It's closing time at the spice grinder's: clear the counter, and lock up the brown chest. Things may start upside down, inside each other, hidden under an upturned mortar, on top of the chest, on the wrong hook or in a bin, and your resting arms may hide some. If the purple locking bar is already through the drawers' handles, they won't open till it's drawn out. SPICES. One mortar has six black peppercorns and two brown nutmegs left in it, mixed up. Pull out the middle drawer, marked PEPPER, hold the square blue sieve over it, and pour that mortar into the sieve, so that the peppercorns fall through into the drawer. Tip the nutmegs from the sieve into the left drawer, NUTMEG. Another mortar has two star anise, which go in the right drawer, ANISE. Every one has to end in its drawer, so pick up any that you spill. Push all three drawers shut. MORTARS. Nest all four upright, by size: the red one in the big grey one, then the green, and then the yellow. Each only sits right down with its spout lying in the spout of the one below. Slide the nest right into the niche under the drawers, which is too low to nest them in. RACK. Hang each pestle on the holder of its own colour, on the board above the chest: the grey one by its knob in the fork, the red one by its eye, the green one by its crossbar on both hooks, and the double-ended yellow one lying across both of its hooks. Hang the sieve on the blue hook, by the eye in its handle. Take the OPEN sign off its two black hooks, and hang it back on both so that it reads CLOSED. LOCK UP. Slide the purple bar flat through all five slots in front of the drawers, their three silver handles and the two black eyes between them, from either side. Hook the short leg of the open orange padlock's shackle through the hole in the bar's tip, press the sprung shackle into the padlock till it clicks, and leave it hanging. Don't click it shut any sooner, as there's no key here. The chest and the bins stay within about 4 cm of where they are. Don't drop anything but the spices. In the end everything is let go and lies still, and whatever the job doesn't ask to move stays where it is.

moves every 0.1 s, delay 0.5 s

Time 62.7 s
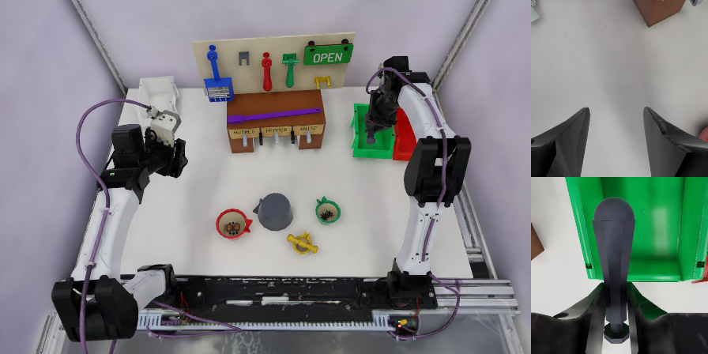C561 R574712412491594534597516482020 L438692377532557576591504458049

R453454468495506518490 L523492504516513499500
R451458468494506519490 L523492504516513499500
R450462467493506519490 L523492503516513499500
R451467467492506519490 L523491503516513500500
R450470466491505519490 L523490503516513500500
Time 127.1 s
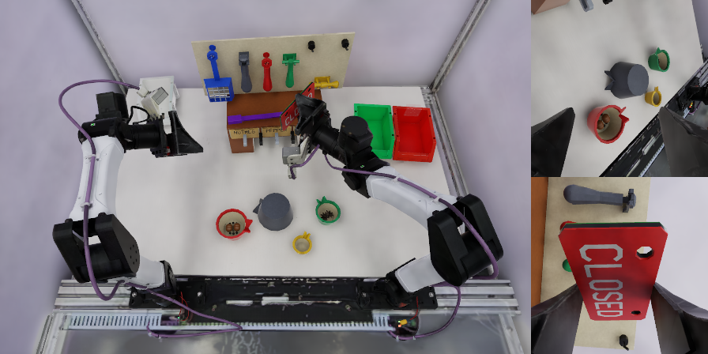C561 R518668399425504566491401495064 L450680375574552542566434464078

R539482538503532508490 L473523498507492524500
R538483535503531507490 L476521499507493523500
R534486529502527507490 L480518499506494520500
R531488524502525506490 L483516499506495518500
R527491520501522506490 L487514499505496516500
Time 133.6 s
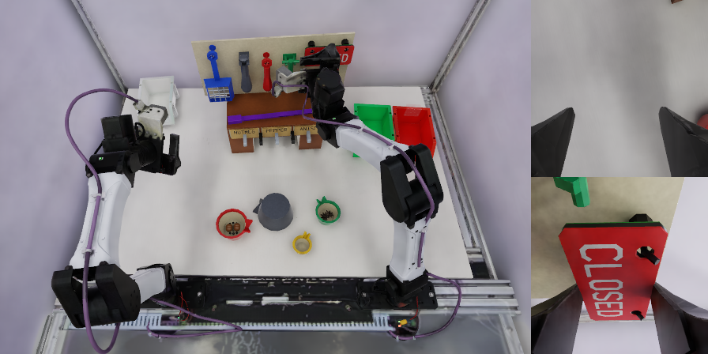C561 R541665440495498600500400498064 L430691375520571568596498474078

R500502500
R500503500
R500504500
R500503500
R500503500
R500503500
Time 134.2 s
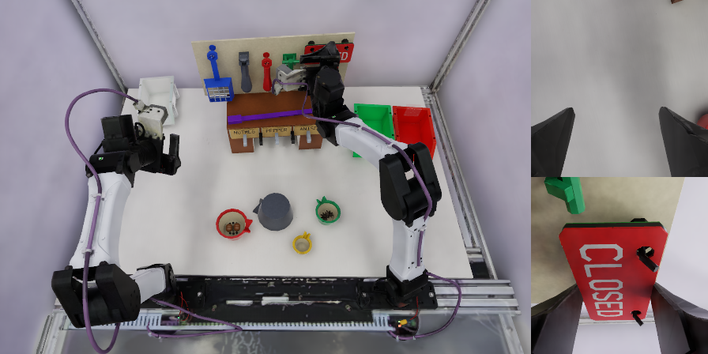C561 R541665442495498600501400498064 L430691375520571568596498474078

R500503500
R500503500
R500502500
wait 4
R500501500500499500521
R500501500500499500521
R500501500500500500519
hold
hold
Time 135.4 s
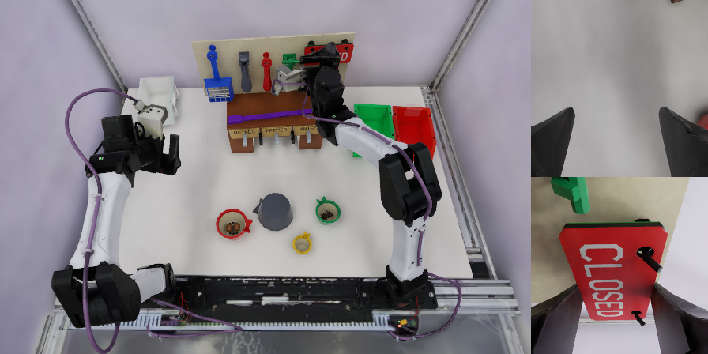C561 R541666442495498600500400498064 L430691375520571568596498474078

hold
R500498493 L510503497498502501500
R500496487 L519506495496504503500
R501497483 L531511491492506505500
R504496480 L533515488489506508500
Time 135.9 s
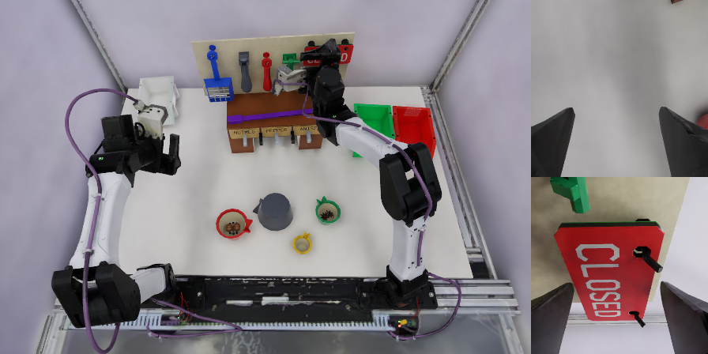C561 R541666442495498600500400498084 L430691375520571568596498474078

R503489480 L521514490490502507500
R502485478503500502500 L520513491489501508506
R501485476503500502500 L521510492490501509506
R499486477503500502500 L521507494492501509500
R500486474501501507500 L527505494492503509500
R502485473499503512500 L526504495492502509500
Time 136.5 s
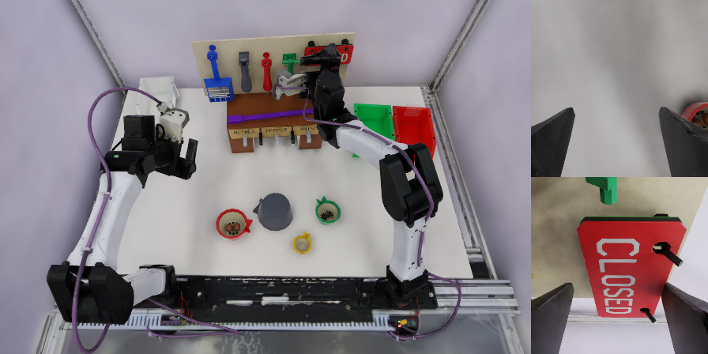C561 R541669441495501600499400501084 L440693373526574562593499463078

R504488471497504515500 L527503496492502509500
R507493470494505517500 L530505495492503510500
R509500470492505517500 L529506493491503510500
R510507470490505517500 L532507493491504511500
R507509476491504513500 L520503496494501508500
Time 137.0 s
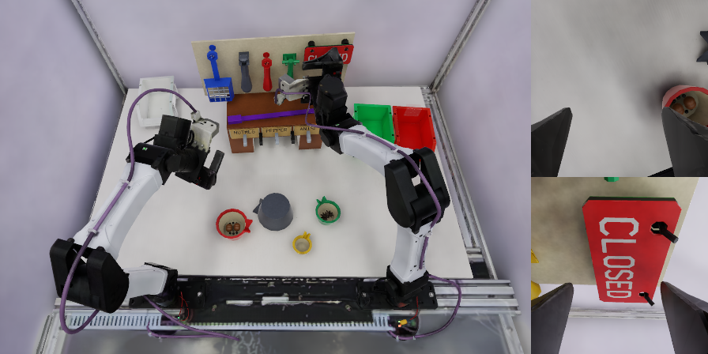C561 R542668436495502600500400502084 L454701368525585546588500452083

R508511474491504513500 L520503496494502508500
R509513472490504514500 L521503495493502509500
R511514469489504515500 L529504495492504510500
R514512466489505517500 L535508492491506510500
R516512464489505519500 L533509489490506511500
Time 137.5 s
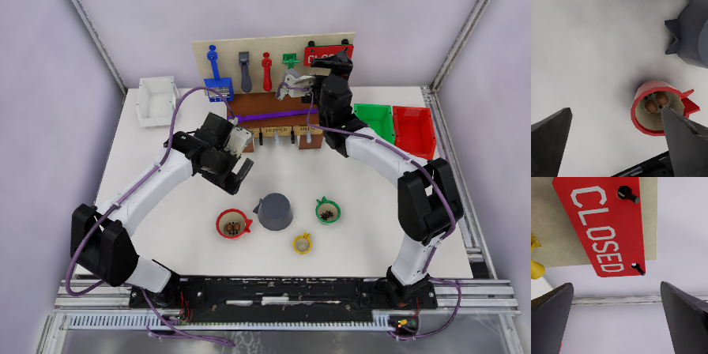C561 R545665428499506600517402506084 L470705364522592531581501441083

R516514467489505517500 L526506492492505510500
R520519465488506519500 L527505492492505510500
R524523463486507520500 L527506490491506510500
R527528458484507522500 L526505491491505510500
R531528457483507524500 L522506490491505509500
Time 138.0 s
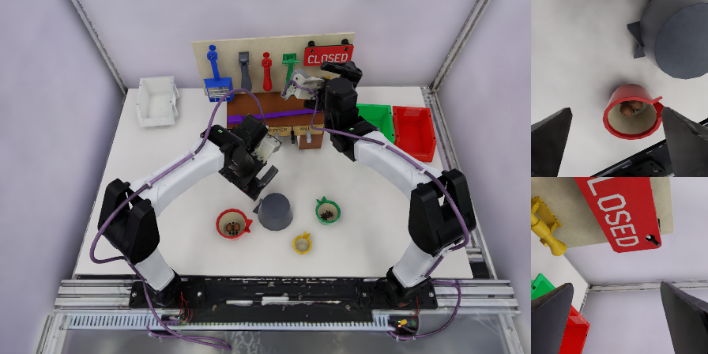C561 R548668421501516599532407514084 L483710360517597518575500433083

R530528456483507525500 L514504490492503508500
R528531456482507525500 L511501491493503507500
R526534456482506524500 L509499492494502506500
R525536456481506524500 L509499493495502506500
R524536455481506524500 L504506494496501505500
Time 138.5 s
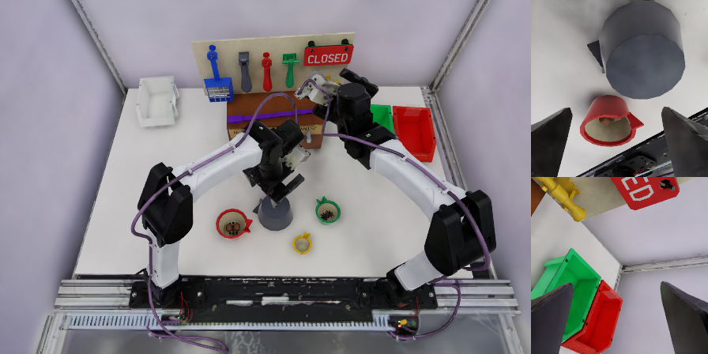C561 R555671410503528596553418522084 L498714358509599507567499426083

R523535456481505525500 L499512495497500505500
R520534456481505525500 L496510497498499504500
R519534457481504525500 L495508498498499504500
R508528466484502519500 L495506498499499503500
R505527468485501518500 L495506498499499503500
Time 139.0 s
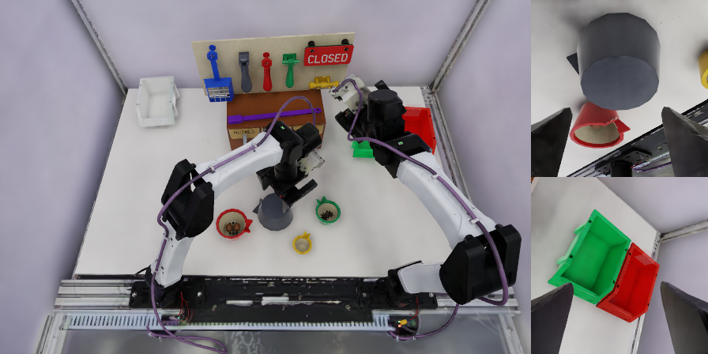C561 R567677397502543590575440527084 L504716356505600500563497422083

R503525470486501517500 L495505498499499503500
R502522474488501514500 L496503498499499503500
R504520474489502513500 L496502499499499503500
R501518476489501512500 L496502499499499503500
R500517478490501511500 L496502499499499503500
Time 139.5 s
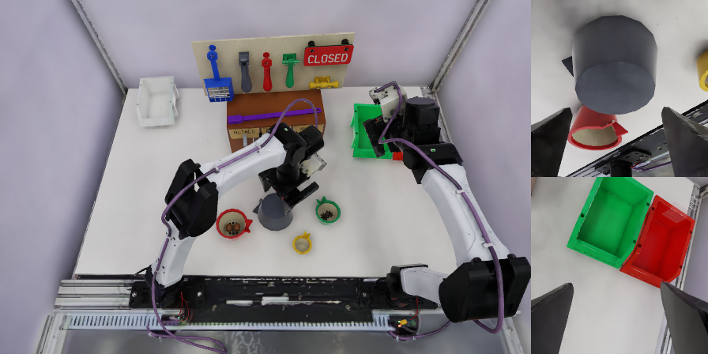C561 R578683386497557582590465527084 L505718355504600499562497422083

R501516479491502510500 L497500500
R499514480492501510500 L498498501
R499513480492501510500 L499497501
R498512482493501508500 L500497502
R498512482493501508500 L501498502
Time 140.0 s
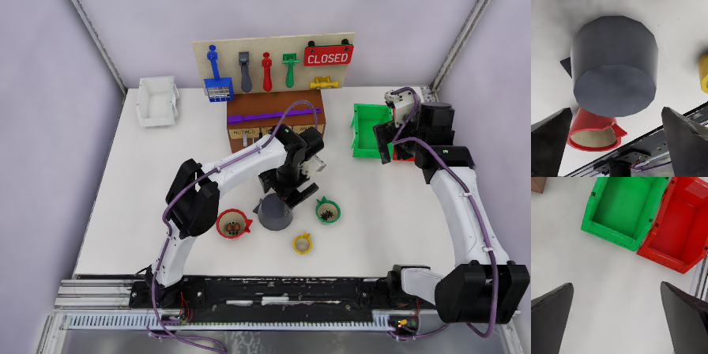C561 R581687381490564576594481528084 L505719355503600498563497422083

R497512483493500508500 L502498503
R499512482492501508500 L502498503
R497511484493501507500 L502498502
R495509486494500506500
R494508489496500505500
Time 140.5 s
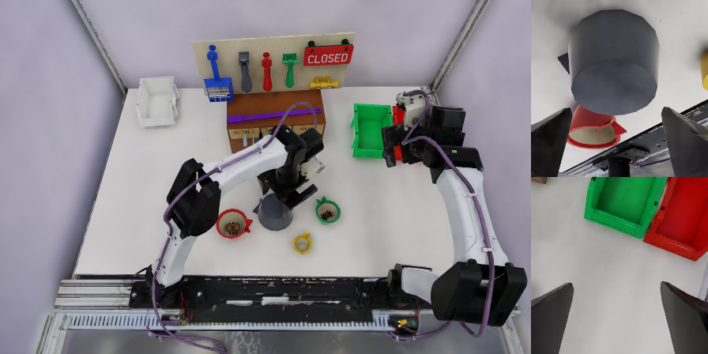C561 R583689378487567573596490526084 L504720354501600497563497423083

R495507490496500504500
R495507490496500503500
R496507490496500503500
R496506491497500503500
R497505493498500502500
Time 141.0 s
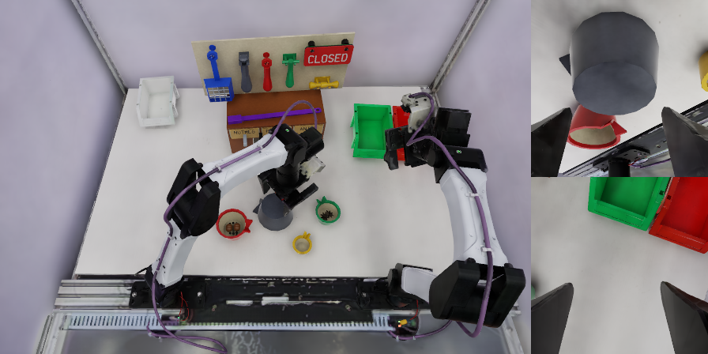C561 R584690375485569571597496525084 L504719355502600497563497423083

R498504495
R500502498
hold
hold
hold
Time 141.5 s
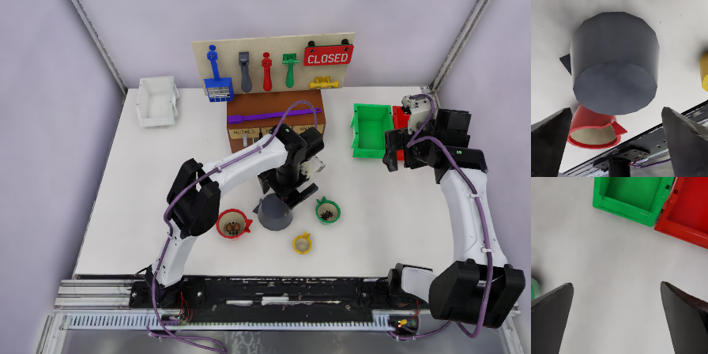C561 R583691374483570569597499525084 L504719355502600497563497423083

hold
L500503500
L500506500
L499508500
L499511500
L498513500
L497515499
L496513498
L497511499
L497509499
L496508499
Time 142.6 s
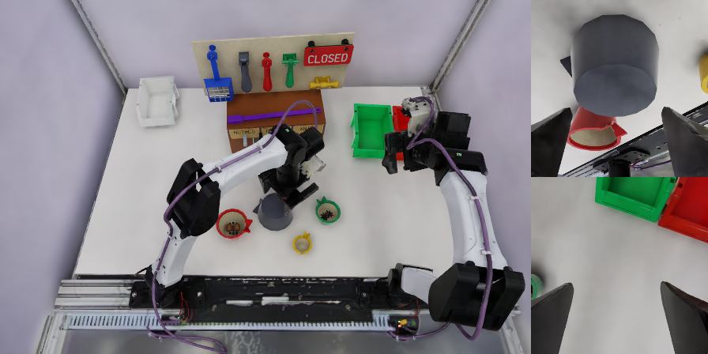C561 R583692373482571569597500525084 L505719355502600498563497423083

L496508498
L496508498
L496507499
L498504500
L499502501
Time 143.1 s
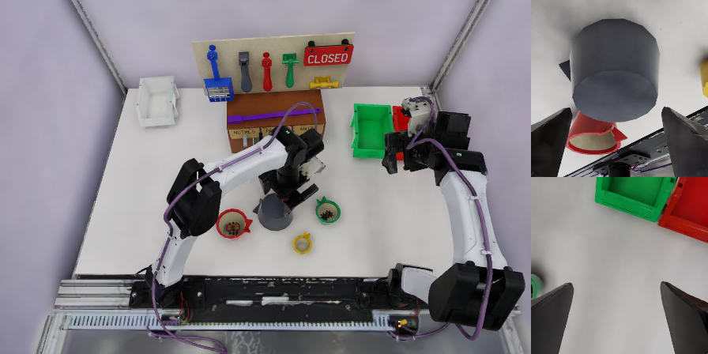C561 R583692373482571569597500525084 L505721355503600498563497423083

hold
hold
hold
hold
hold
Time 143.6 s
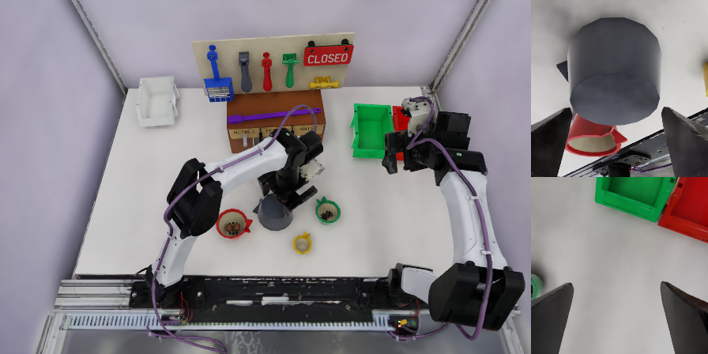C561 R583692373482571569597500525084 L504723354502600497563497423083

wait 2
L499502500501499500500
L499503501
L500505501
L502504502
L503503502
L502501502
L502500502
L502500502
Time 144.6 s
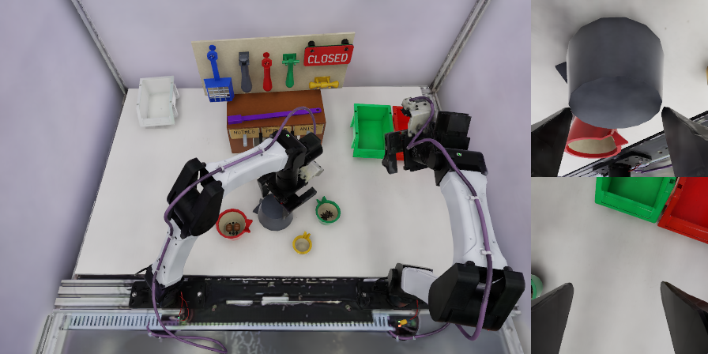C561 R583692373482570569597500525084 L503724354500600497564497423083

L502500501
L502500501
L502500501
L502499501
L502499501
L502499501
L502499501
L502499501
L501499501
L501499501500499500483
L501499500500499500483
L501499500500500500484
hold
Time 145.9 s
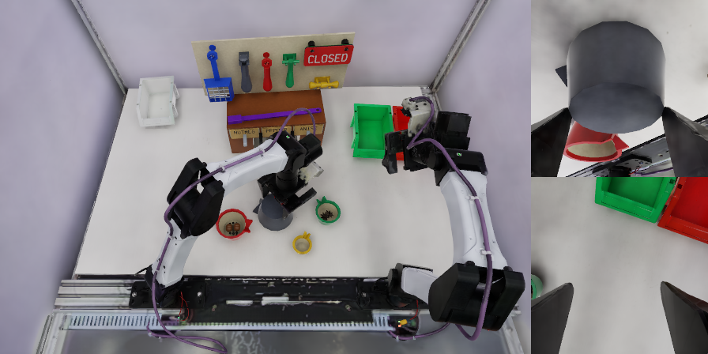C561 R583692373482570569597500525084 L503725354501600498564498423084

hold
L501493501
L501487501
L501476500
L500465500
L498453498
L495447496
L492447493
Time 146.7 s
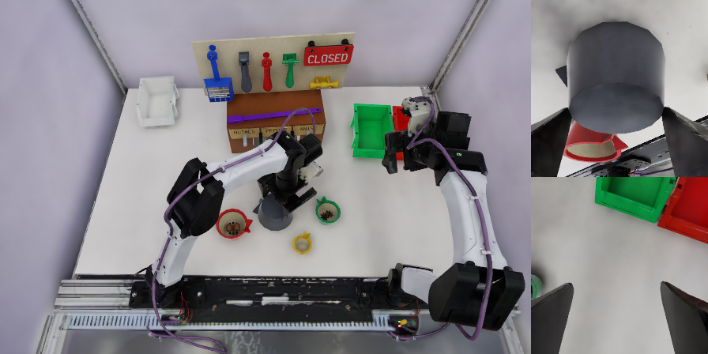C561 R583692373482570569597500525084 L504725355501600498564498423084

L489449491497500503490
L487464489496500504490
L486477488496501504490
L487487488496501504490
L489490490497501503490
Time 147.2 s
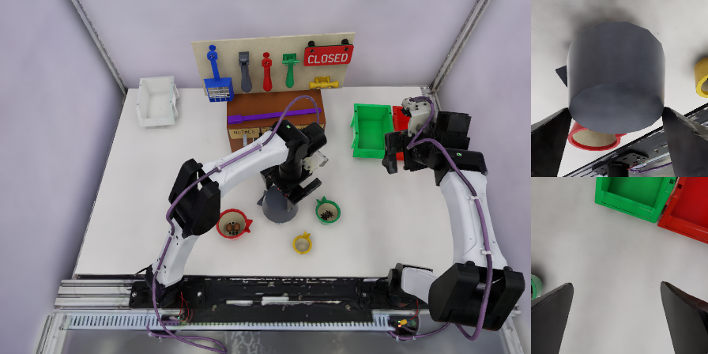C561 R583692373482570569597500525084 L507715357505600501565498424084

L492491493498501502490
L493491494
L493491494
L495491496
L498492498
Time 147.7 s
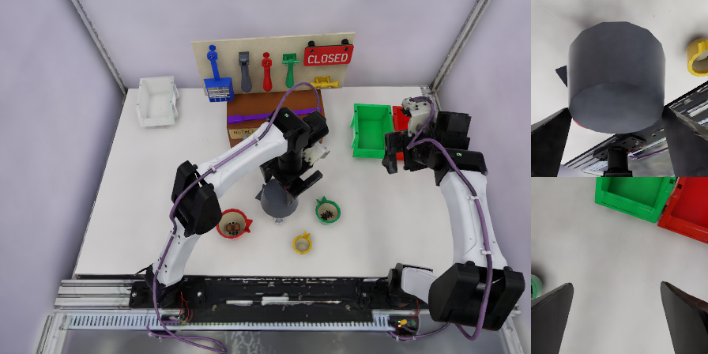C561 R583692373482570569597500525084 L506706357503600500565498424084

L500492500
L501493501
L501495501
L500496501
L500496500
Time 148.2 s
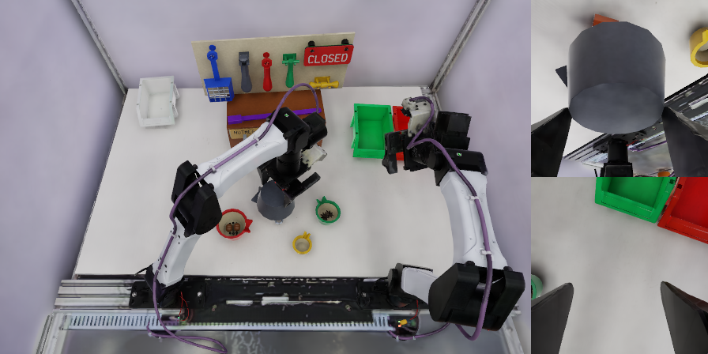C561 R583692373482570569597500525084 L504706355500600498565498424084

L500496500
L500497500
L500498500
hold
L501502500
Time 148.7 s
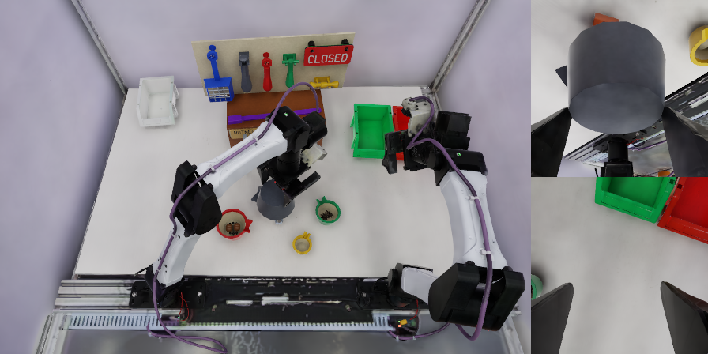C561 R583692373482570569597500525084 L504705355500600498565498424084

L501503500
L501503500
L501503500
L501503500
L501502500
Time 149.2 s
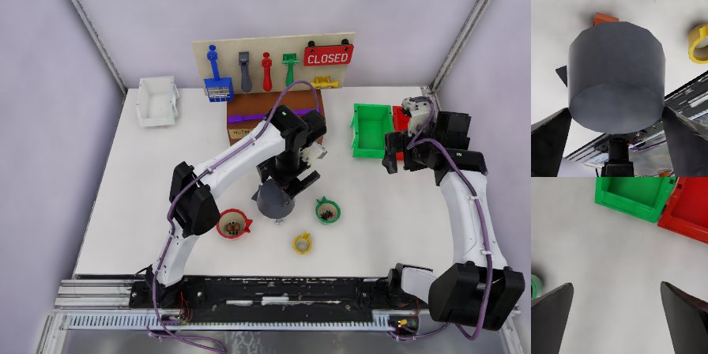C561 R583692373482570569597500525084 L504703355502600499564498424084

L500502500
R491500502497499506460 L501502503499496494490
R482499504495498512460 L502501507498492488490
R473498505492497518460 L502500509497488482490
R467493505492496522480 L504495512497485477490
R464487505493496524486 L506493515498483475490
R461486504493496526495 L510493514498484473490
R460486502492496526500 L514494513498485472490
R458486502491496527500 L516495513497485472490
R457485502491495527500 L518494515498485471490
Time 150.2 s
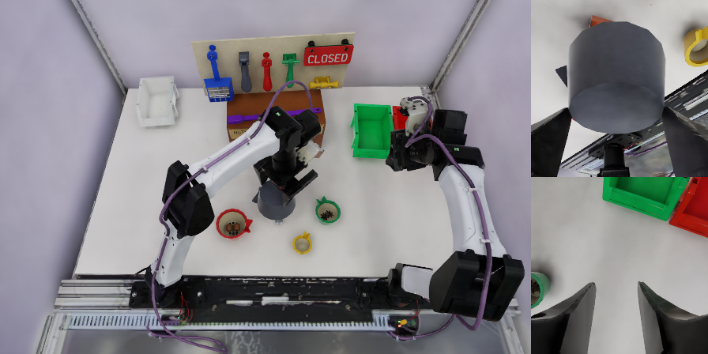C561 R580695374476573564596509526036 L503705355509600497568492427084

R457484502491495527500 L519492517498485470490
R458484502491495527500 L519490518499485469490
R458482503491495527500 L520487519499485468490
R458481505493495527500 L521485520500485467490
R458479507493494527500 L521483520500486466490
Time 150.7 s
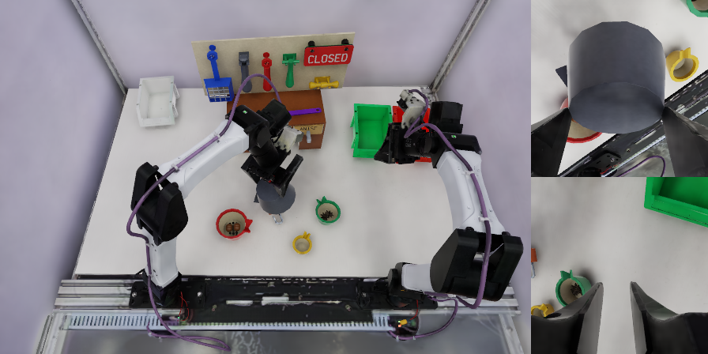C561 R572694376459571558591532526027 L500704359530595499576476440084

R459478507494494527500 L522482521501486466490
R459480506493494527500 L522480521501486466490
R460480506493494527500 L522477522502487465490
R460481504493494527500 L521475523503487465490
R460485502491494527500 L520472524504488464490
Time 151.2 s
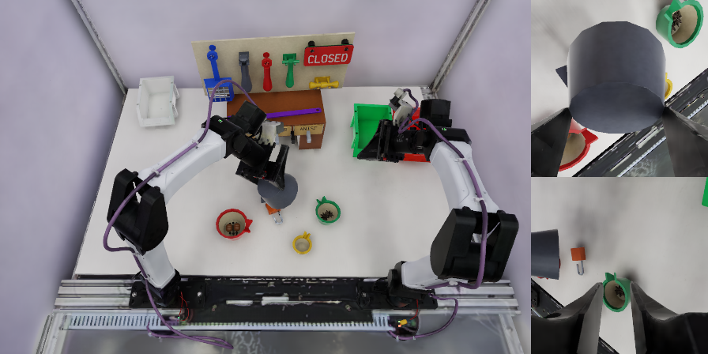C561 R560695378437562547577561522027 L500705363554584507578453458084

R461488500490494527500 L519470525505488464490
R462487500489493527500 L518467525506488464490
R463486501490493526500 L517465524507488464490
R465484501491493525500 L516462523508489465490
R467484500492493523500 L514460522509491466490
